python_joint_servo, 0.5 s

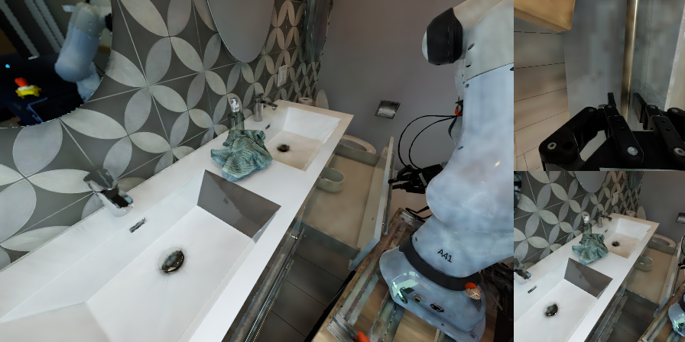R joints -35 38 -49 -139 82 105 -76, 163 -378 -112, 68 19 -71, 68 19 71, 29. Camera 124 445 446, 58 -50 -65, -66 -75 0
arm.servo_j([-0.613, 0.662, -0.861, -2.422, 1.433, 1.836, -1.322])
arm.gripper.move(0.029)

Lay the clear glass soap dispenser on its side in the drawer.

arm.servo_j([-0.608, 0.628, -0.910, -2.428, 1.378, 1.827, -1.308])
arm.gripper.move(0.038)
